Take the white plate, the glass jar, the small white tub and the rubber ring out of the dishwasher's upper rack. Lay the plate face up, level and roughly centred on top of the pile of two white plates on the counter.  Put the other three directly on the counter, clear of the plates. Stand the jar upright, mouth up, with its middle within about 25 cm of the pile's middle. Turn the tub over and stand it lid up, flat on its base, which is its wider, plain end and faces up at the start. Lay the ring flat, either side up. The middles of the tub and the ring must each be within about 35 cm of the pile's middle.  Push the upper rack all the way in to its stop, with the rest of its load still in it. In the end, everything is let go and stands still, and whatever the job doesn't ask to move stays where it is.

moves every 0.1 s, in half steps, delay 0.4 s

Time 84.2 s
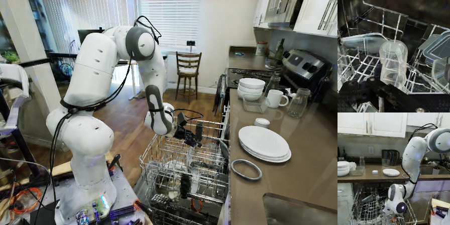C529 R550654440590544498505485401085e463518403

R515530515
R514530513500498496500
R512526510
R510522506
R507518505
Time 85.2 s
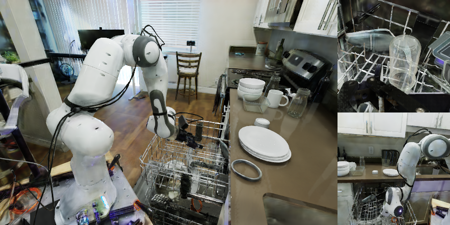C529 R553660444591542500508484402085e466524407

hold
R499496498
R499496498
R499496498
R499496498
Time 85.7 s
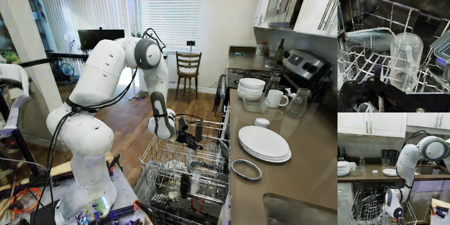C529 R553662444591541500507484402085e467526409

R499496498
R499496498
R499496498
R521512498501500484500
R542526498502500470500
R538532499501500472500
R541548506500500475500
R542548512501498477500
R547540516502498478500
R539532514502498483500
R537526510501500488500
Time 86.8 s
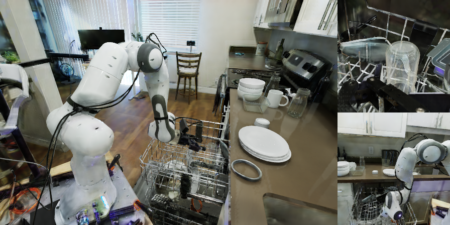C529 R558663442595531500505484401085e469531412

R534520509501500493500
R531516508
R529514508
R525514505
R524516503
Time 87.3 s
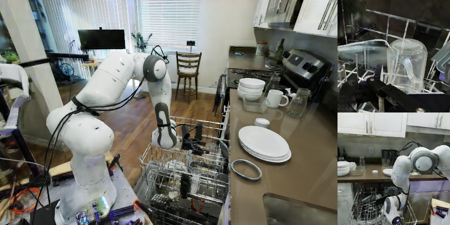C529 R564668443598521500503485401085e472541417

R526518502
R523520501
R516518501
R512518501
R507518501
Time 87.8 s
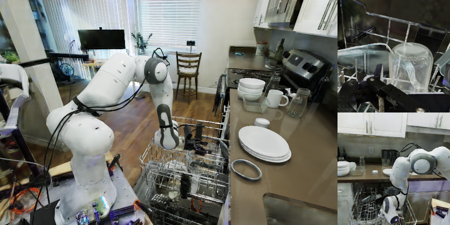C529 R568668444598519500503485401085e473543417

R507516501
R507516501
R505514502
R504512503
R502506504
R499502503
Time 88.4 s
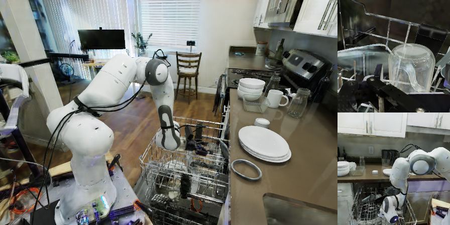C529 R570669444598518500503485401085e474545417

R497498504
R496498502
R496498502
R498498501
hold
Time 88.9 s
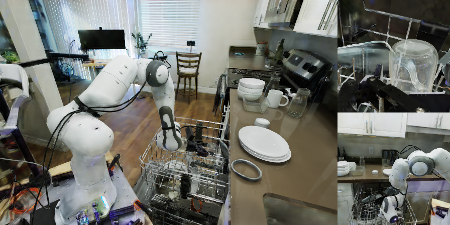C529 R571671444598520500503485401085e475546418

hold
hold
hold
hold
R497500499500500500460
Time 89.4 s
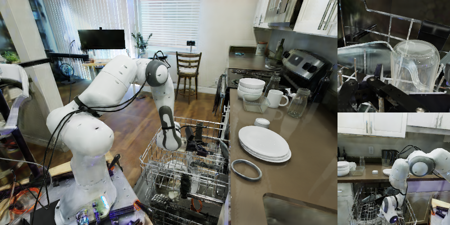C529 R571670444598519500503485401085e474546418

R497500499500500500460
R497500499500500500460
R499498498500500500460
R498498496500500500460
R498500496500500500460
R498498496500500500460
hold
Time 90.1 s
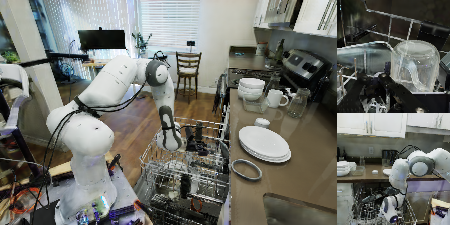C529 R571670444598519500503485401063e474546418

hold
hold
hold
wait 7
R497474504
R497448506
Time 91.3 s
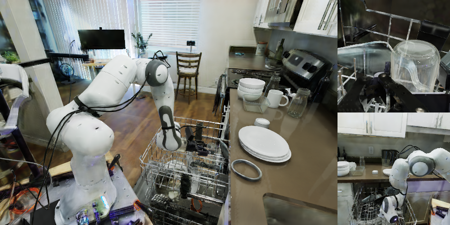C529 R571670444598519500503485401063e474546418

R492416511
R490386516
R486362521
R483348520
R482340518
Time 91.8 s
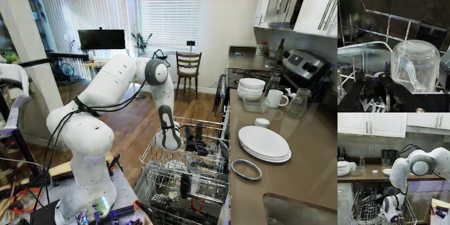C529 R570669443598520500503485401063e473543417

R481340516
R482340518
R484342517
R489382513
R492424506
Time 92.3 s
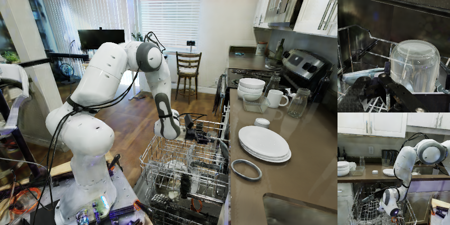C529 R568648447598519502504486401063e468528410

R496460502
R500480500496502500490
R505486504495502498490
R505484506
R506484508
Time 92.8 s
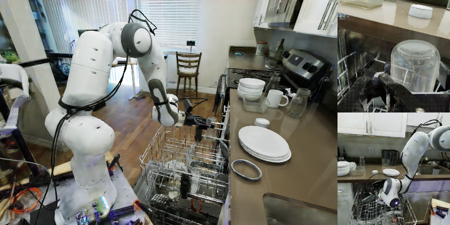C529 R566627449598519502504487401063e460514400

R506486508
R507490505
R505496504
hold
hold
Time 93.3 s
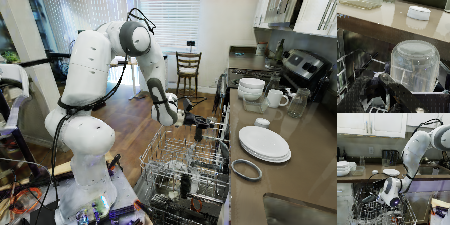C529 R565626449598519501504484401063e460514400

R500504500
R500504500
R500504500
R500504500
R500504500
R500504500
R500504500
R500504500
R500504500544508502490
R501502502589518501490
R501502502624524501490
R501502502640526501490
R504500498647528500490
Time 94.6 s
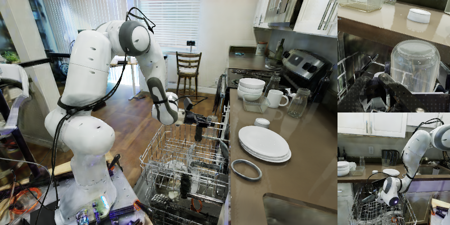C529 R566625450598519500503486401063e459513399

R505498497651530500490
R506494499653530499490
R506492499652530498490
R505488502654530497490
R505488502653530495490
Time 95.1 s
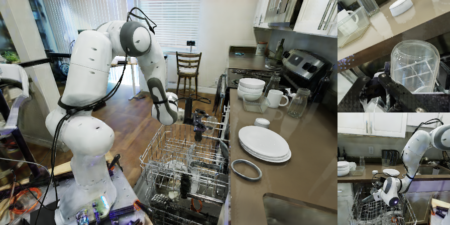C529 R565626450598520500490550414063e460513399

R504488503653528495490
R504488503653528495490
R505488502651528496490
R504488500651528496490
R504488500651528496490
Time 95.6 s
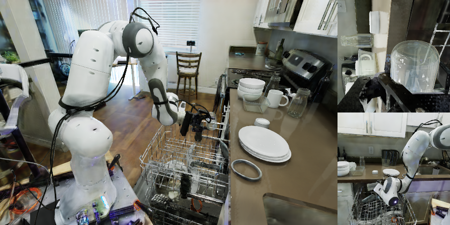C529 R565627450598521499479598505063e463513397

R503488501650528494490
R510448481612526480490
R516410462569528468490
R531386448539530462490
R540374439526532459490
